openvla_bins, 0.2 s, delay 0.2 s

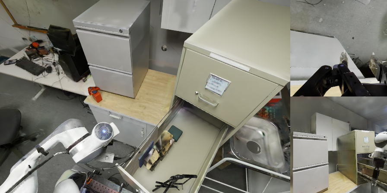R -264 267 858, -31 39 87, -95 -22 -24, 38. Camera 1110, 0 -63 -77

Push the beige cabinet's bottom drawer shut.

133 138 111 136 131 127 118
